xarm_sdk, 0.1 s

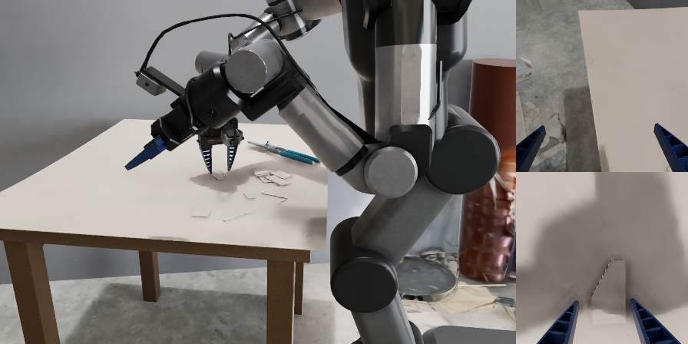R 389 -205 20, 2 0 -100, 84 55 1, 49. L 430 214 196, 78 -13 -61, -15 -99 2, 101. Camera 113 1011 483, 13 -92 -36, -99 -14 0
right.set_servo_cartesian([388.7, -204.6, 19.8, 179.2, 0.7, 123.0])
right.set_gripper_position(411)
left.set_servo_cartesian([429.7, 213.8, 196.2, 178.5, -52.7, -7.6])
left.set_gripper_position(850)

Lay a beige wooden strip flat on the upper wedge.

right.set_servo_cartesian([347.3, -196.9, 31.0, 179.9, 0.6, 125.6])
right.set_gripper_position(408)
